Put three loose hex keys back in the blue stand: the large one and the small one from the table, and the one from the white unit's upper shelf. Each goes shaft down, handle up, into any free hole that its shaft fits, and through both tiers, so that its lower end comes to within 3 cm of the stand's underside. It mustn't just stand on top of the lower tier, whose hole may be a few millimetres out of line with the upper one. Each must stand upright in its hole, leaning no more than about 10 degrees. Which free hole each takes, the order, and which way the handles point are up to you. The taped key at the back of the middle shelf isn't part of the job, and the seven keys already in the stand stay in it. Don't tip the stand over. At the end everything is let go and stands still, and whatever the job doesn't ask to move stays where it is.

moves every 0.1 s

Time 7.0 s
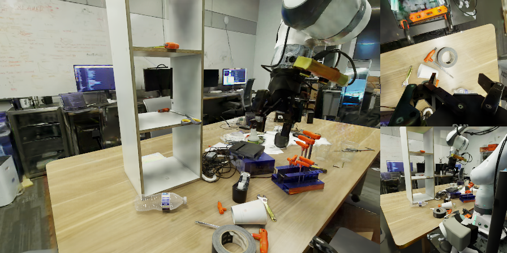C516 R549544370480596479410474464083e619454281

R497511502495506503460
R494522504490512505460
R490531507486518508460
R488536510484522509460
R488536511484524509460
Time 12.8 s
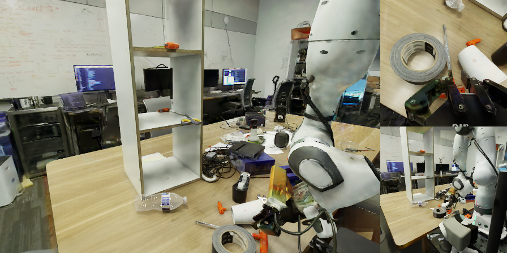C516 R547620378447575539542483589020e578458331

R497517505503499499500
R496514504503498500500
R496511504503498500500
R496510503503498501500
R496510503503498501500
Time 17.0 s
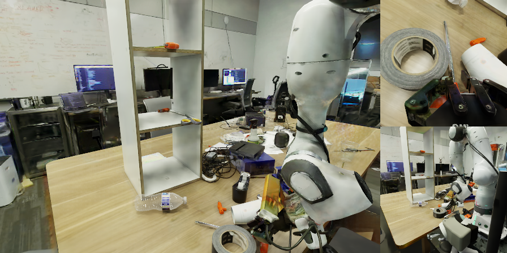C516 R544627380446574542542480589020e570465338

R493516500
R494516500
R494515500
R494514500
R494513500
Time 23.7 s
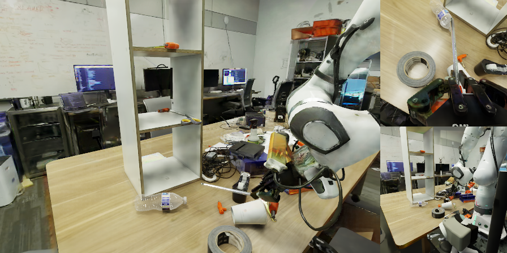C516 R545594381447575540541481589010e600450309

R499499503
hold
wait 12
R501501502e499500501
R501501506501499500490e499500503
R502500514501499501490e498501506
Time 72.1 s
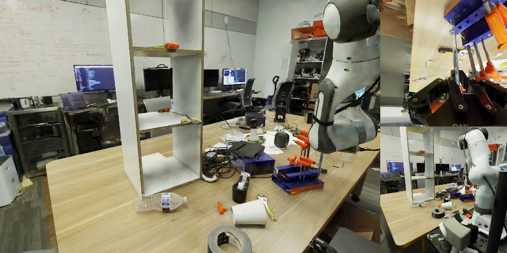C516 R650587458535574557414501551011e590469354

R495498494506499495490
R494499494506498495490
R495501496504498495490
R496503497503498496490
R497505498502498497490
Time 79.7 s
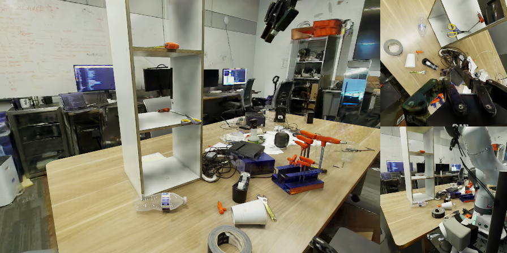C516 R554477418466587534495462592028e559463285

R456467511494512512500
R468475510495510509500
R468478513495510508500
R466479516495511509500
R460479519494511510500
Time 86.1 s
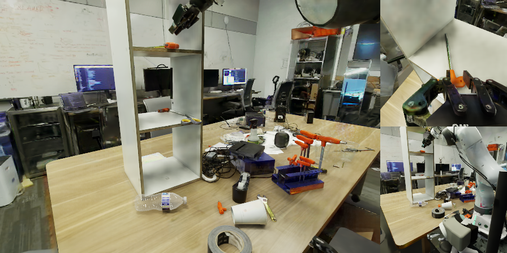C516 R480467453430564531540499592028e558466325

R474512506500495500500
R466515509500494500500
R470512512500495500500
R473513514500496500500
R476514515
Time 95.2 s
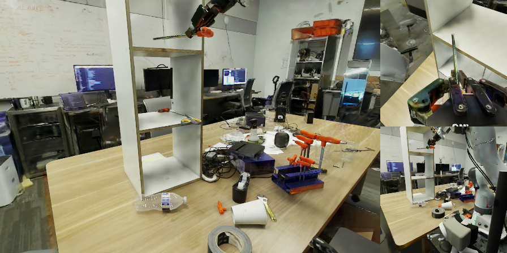C516 R496473430428565522532503595009e567457300

R526481477504499500491
R521479479504499500491
R517478481504499501491
R515477482504499501491
R514476484505500502491
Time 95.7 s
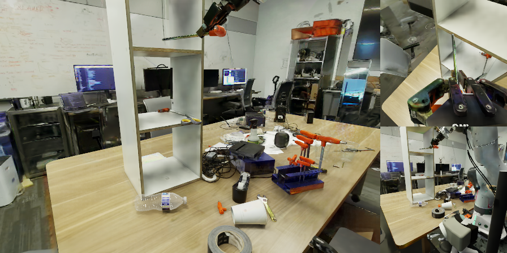C516 R504474423429566522532503595009e567457293

R511475486505499502491
R508475487505499502491
R506475488504499502491
R506475489504499503491
R506475489504499503491
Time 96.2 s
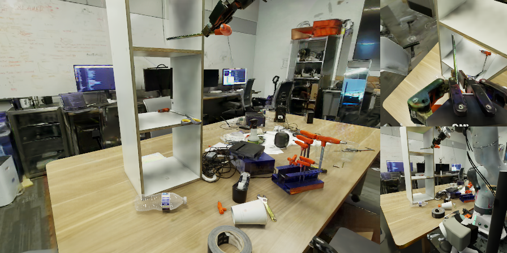C516 R508473420429567523533503594009e566458289

R505475490504499503491
R503475491504498503491
R500475493504498503491
R499474494504498503491
R498474495504498502491
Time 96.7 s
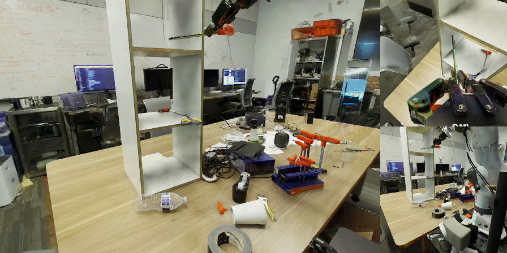C516 R510474419429567523533503594009e566458287

R498474495504498502491
R498474495504499502491
R497476496504499502491
R497482497503499501491
R498490499
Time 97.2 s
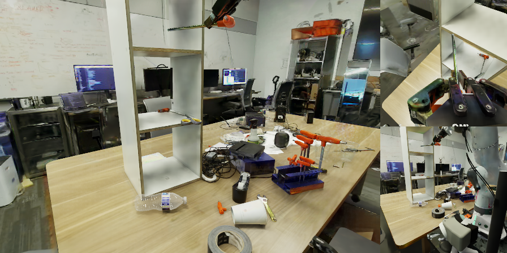C516 R509467417428564525532499595009e566459286

R499497501
R500500502
R501502503
R501502503
R501502503
R500501502
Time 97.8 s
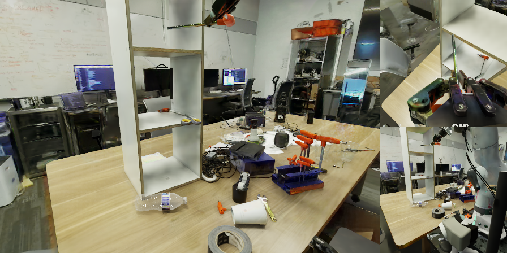C516 R509467417427564524531499595009e566459286

hold
hold
hold
hold
hold
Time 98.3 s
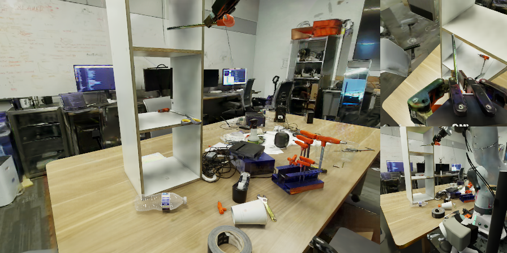C516 R509467417427564524531500595009e566459287

hold
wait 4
R516503500501502499492
R531506499502505498491
R545508498503506496491
R539510496502506496491
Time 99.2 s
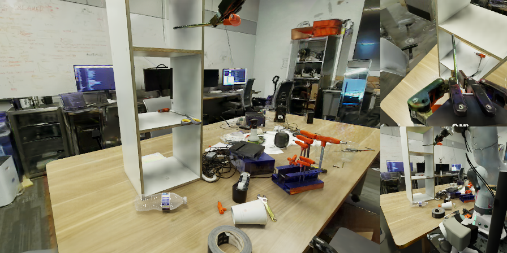C516 R515467418428564527534499594009e565459286

R542513494504508493491
R544516493505510491491
R550518493506512489491
R541515493505510490491
R543517495505511489492
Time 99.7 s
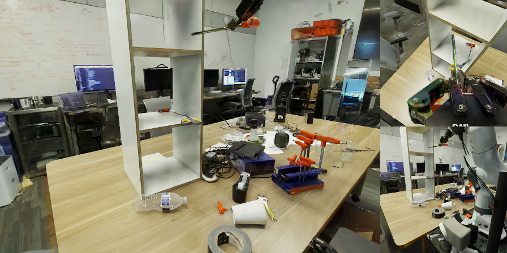C516 R529470418436568535542492591009e562462281

R546519497506511488491
R552521499507513487491
R543517499506511490492
R544518501506511489491
R546520502506511488492
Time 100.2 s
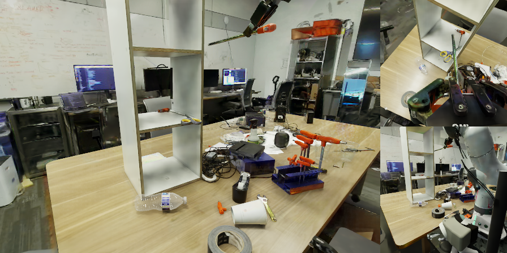C516 R542475418448574543549484586009e557466277

R552522504507511486491
R543518502506509489491
R544519502506509487491
R546520503506509486491
R551522504506510484491
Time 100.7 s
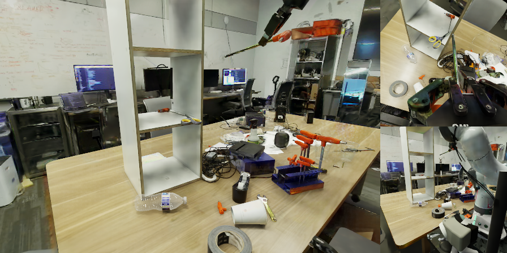C516 R555482419462578550554475580009e553470276

R542518503505508487491
R542520503504508486491
R545521504504508484492
R550524506504508482491
R541519504504506485491
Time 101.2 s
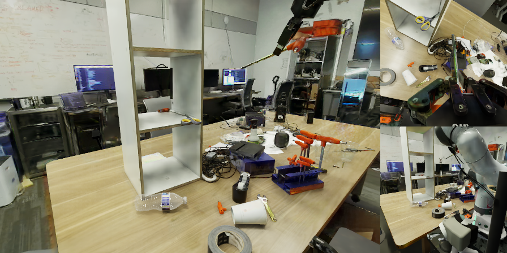C516 R569489421478582553555466576009e549473277

R542520504504506485492
R545520504503505483491e482516503
R551523505503506481491
R542518504503505484492
R544519504502504483491
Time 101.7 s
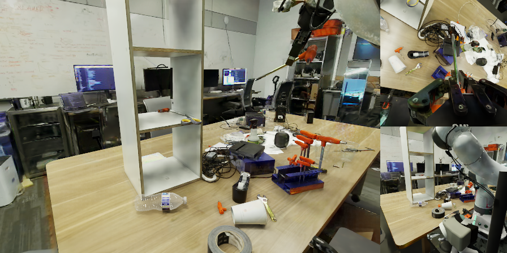C516 R581496423493585553552458574009e544476281

R545520503502503482491
R550522504501503480491
R541517502502503484491
R543518502501502484491
R545519503500501482491
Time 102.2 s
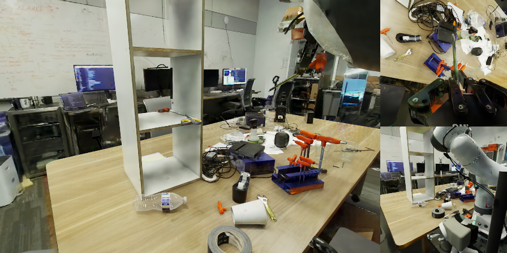C516 R593504426507586551546452575009e541477285

R550522504500500480491
R541517502500501484491
R541519502500500483491
R543520503499498482491
R547523504498497481491
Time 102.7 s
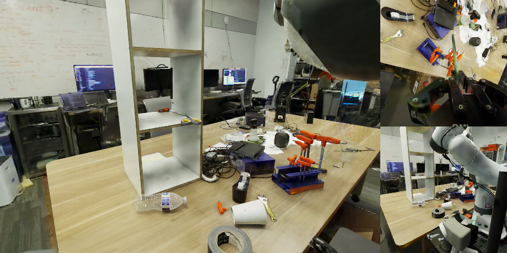C516 R605512428521585549536447577009e539478290

R540518502499498484491
R541519503498497485491
R541521504498495484492
R545525506497494483491
R537520504498495486491
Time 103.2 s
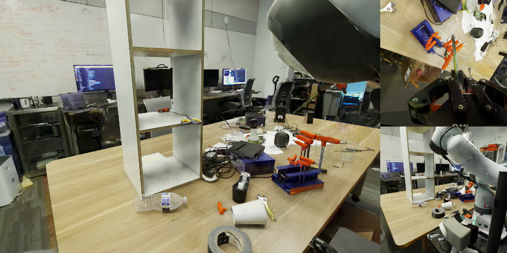C516 R617521430532583546524446581009e538479296

R537522504497494486491
R538523505497492486491
R541528507496491484491
R534522504497493487491
R534525505497492488491
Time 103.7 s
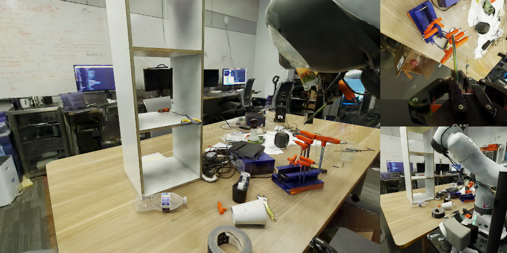C516 R628531432539581544511448585009e540476303

R533526506497490488491
R536532507496488487491
R530526505497491489491
R530528505497490490491
R529529507497488490491
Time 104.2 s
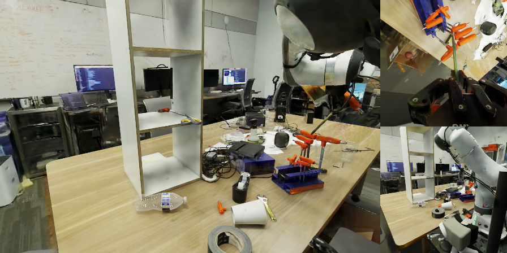C516 R636542435542579545496452588009e546471311

R531535508496486489492
R526528505497488491491
R525531506497487492492
R524533507497485493492
R524539509496483492492
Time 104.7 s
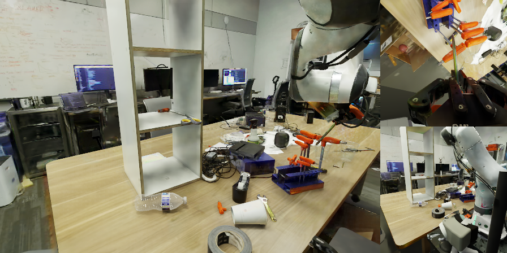C516 R644553439543577547480458588009e558464321

R520531506497487494492
R515533507498488496492
R511535508499489497492
R507531508500490497492
R506531507500491497492
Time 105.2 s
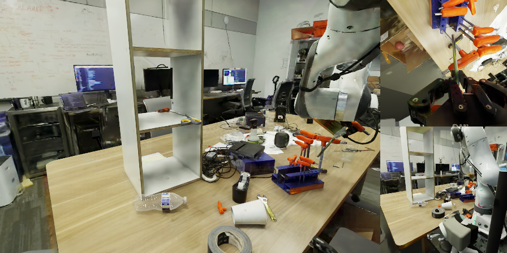C516 R649567442540578548470461587009e575460332

R505527505501493497492
R504525503500494497492
R503523500500495497492
R502520498500496497492
R501518496500497498492
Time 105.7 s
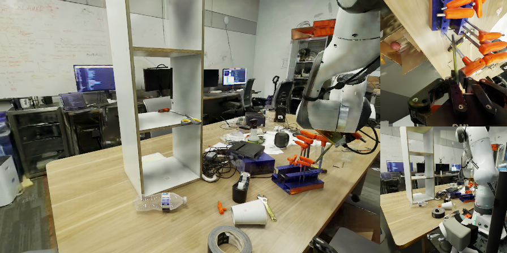C516 R651575445539577550466461586009e584460339

R500516495500498498492
R500513493
R500513493499498498492
R501514492499498498492
R501515492499498497492
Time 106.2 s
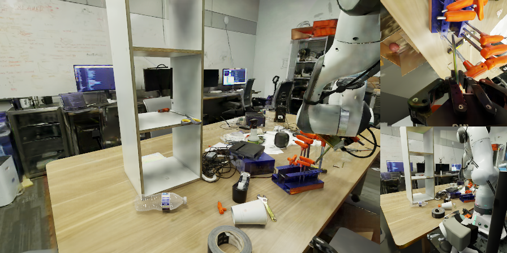C516 R650578446538577551466460585009e586461341

R502516492499499497492
R502514491499499497492
R502512491499499497492
R503511491499499497492
R503511490498499496492
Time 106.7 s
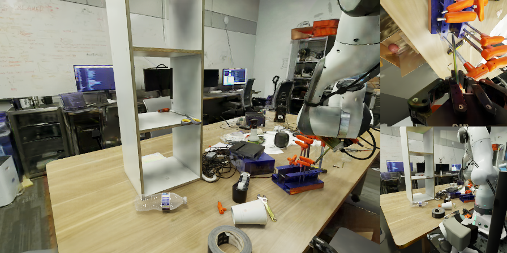C516 R650579446537577552466459585009e588462342

R503510490498498496492
R502510490498498496492
R503510490499499497492
R503508491
R502506493
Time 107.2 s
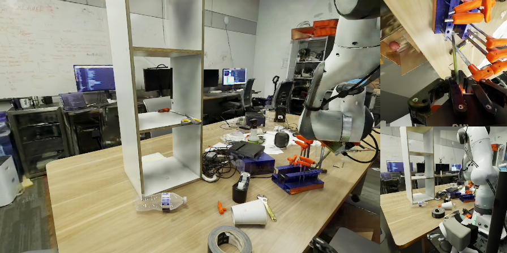C516 R651582444539577551464462585009e587462343

R500502497
hold
R498498501
R499498501
R499498501
R499498501
R499498501
R499498501
R499498501
R499499501
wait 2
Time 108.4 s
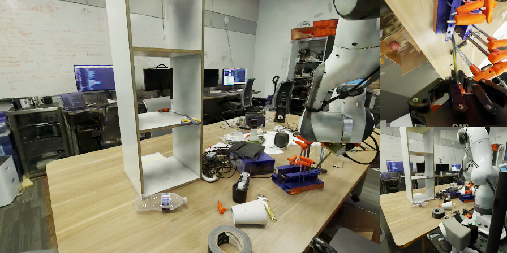C516 R651582443539577551464461585009e587462344

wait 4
R499503499
R498505499
R499506499
R500506499
R501506499
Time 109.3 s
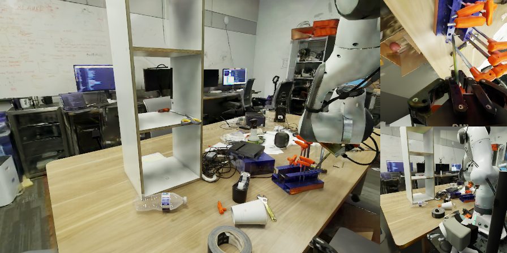C516 R650583443538577551464462585009e588462344

R501505499
R501504499
R501504499
R502503499
R502504499
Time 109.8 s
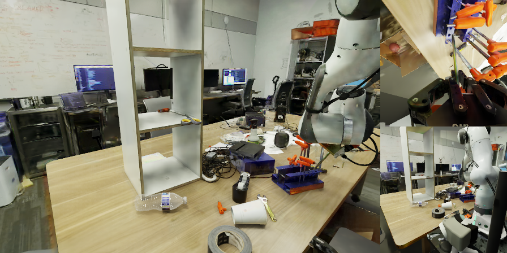C516 R650584444538577551464461585009e588463344

R502504498
R502503498
R501502499
hold
hold
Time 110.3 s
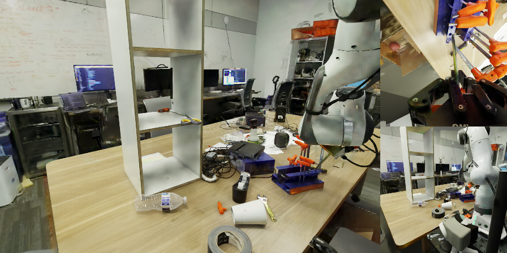C516 R650584443539576551464461585009e588463345

hold
hold
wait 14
R500499499
R500497499
R500497498498501501492
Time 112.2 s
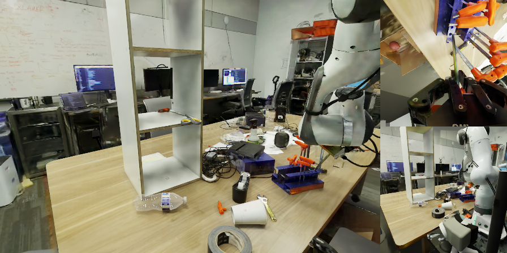C516 R650584443539576551464462585009e587463345

R500497497498501503492
R500498498498501503492
R500498500
R500497501
R500497501
R500497501
R501497500
R501497500
R502498499
R502498499
R503498498
R503498498
R504499497
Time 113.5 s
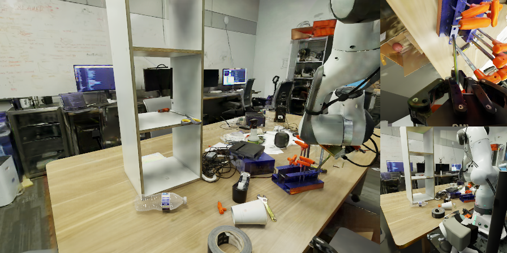C516 R650585442539578549465463586009e587463345

R504499497
R504499497
R503499497
R503498498
R502498498
R502498498
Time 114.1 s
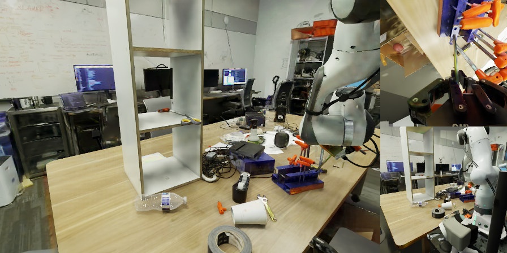C516 R651586442539578549466463586009e587463345

R502498498
R502498498
R502498498
R501498498
R501498498
